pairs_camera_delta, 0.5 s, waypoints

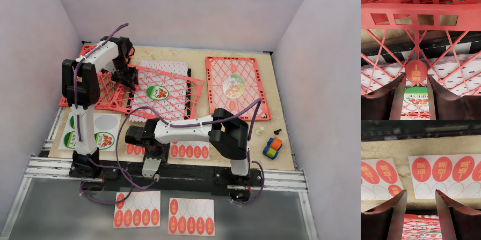R -89 120 850, 0 45 89, -100 -9 4, 43. L -231 -172 983, -2 46 89, 26 -85 45, 32. Camera 867, 2 -46 -89

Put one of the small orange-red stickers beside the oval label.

R: position x=-1 y=+0 z=+0 rotation rx=+0.0 ry=+0.2 rz=+0.0 grip=+1 | L: position x=-2 y=+3 z=+5 rotation rx=-0.8 ry=-0.3 rz=-0.6 grip=-7
